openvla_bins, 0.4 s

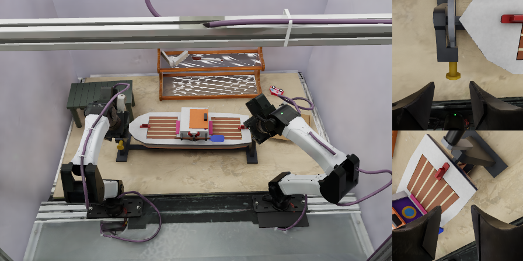R 208 3 1284, 3 2 100, 58 82 -3, 45. L -293 25 1304, 0 19 98, 100 2 -1, 49. Camera 1172, 0 -66 -75

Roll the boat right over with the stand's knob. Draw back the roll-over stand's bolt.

157 112 136 104 121 179 131 129 128 128 128 129 129 146
